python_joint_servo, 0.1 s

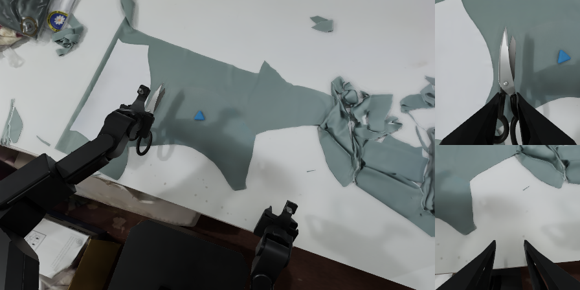R joints -6 14 12 -113 -6 -21 82, 411 -223 90, 58 -5 -81, -9 -100 0, 49. L joints 46 -34 -57 79 57 30 -63, 552 240 61, 39 -5 -92, -9 -100 2, 30. Camera 388 -45 1070, 15 5 -99, 33 -94 0
right.servo_j([-0.112, 0.240, 0.214, -1.975, -0.104, -0.369, 1.435])
right.gripper.move(0.049)
left.servo_j([0.806, -0.595, -0.998, 1.382, 1.003, 0.524, -1.099])
left.gripper.move(0.030)

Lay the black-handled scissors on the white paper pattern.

left.servo_j([0.870, -0.652, -0.962, 1.195, 1.051, 0.328, -1.056])
left.gripper.move(0.015)
